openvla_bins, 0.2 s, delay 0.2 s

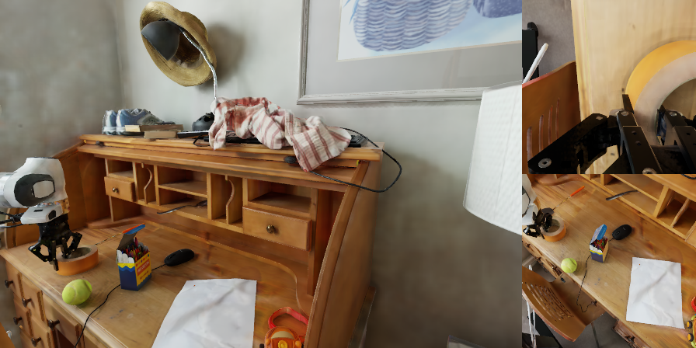R -642 291 824, 1 98 19, 56 -16 81, 22. Camera 478, 0 -98 -20

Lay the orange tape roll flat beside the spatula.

128 128 127 126 126 128 143
